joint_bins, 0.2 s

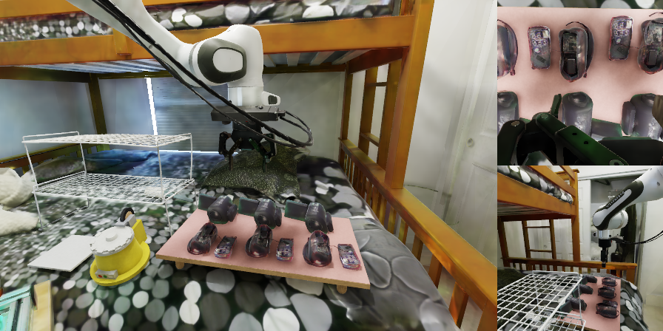R joints 46 12 -45 -111 9 121 -43, 591 36 298, 0 -1 -100, -64 76 -1, 88. Camera 217 -471 509, 57 77 -30, 80 -60 -2

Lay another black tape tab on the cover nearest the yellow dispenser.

128 128 128 128 128 128 128 255
